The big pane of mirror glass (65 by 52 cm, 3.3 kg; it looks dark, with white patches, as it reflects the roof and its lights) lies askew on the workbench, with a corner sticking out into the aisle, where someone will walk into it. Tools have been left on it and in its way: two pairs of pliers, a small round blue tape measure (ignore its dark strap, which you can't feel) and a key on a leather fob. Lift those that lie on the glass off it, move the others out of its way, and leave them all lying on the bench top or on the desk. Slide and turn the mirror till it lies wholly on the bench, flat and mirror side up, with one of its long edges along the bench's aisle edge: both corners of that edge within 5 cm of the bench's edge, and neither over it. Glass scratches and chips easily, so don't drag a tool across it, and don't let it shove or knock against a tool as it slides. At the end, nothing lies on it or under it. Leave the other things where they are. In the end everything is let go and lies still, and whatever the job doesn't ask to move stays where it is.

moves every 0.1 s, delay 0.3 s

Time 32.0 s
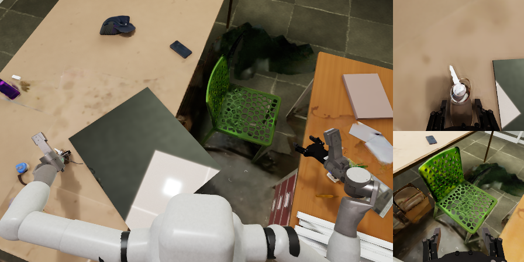C567 R611735341467556576592500540070e617731218 L328799339466585541577501564037e374691255

L500500500500500500464
hold
hold
hold
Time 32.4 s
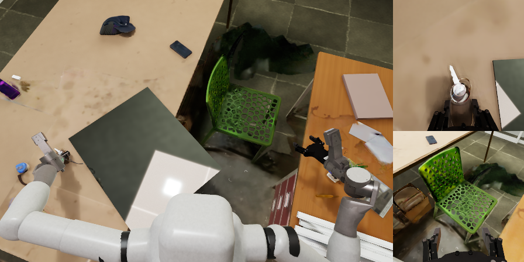C567 R611735341467556576592500540070e617731218 L328799339466585541577501564037e374691253

hold
L500489500
L500479500
L493466493502496499490
L486458485502492499490
L471472469502485499490
L463488460503482499490
L457499449501480500490
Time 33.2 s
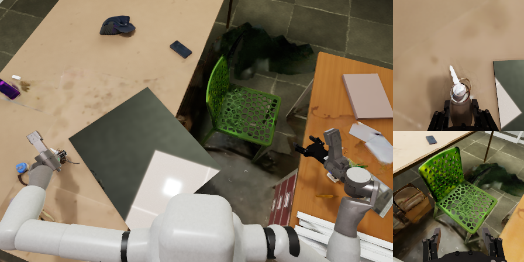C567 R611735341467556576592500540070e617731218 L324789334463585537574502568037e373692245

L456499448501479500490
L457498450501479500490
L456499449501479500490
L465508460501483500490
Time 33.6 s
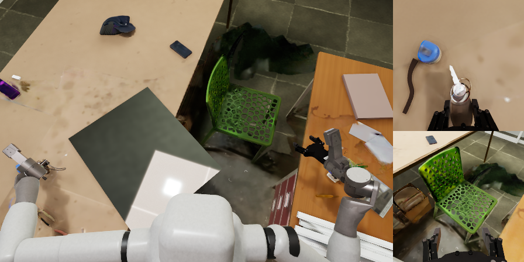C567 R611735341467556576592500540070e617731218 L309786315455585528553501585037e373697233

L474518469500488500490
L487526483499495500490
L494530492
L498523496
